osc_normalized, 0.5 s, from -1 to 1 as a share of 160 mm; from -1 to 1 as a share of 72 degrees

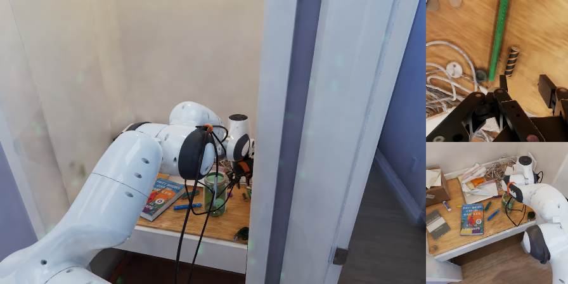R 795 113 89, 22 1 -98, -81 57 -17, 42. Camera -78 -345 761, 74 52 -43, 58 -82 0

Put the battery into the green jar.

[0.000, -0.001, -0.004, 0.000, 0.000, 0.000, 0.05]
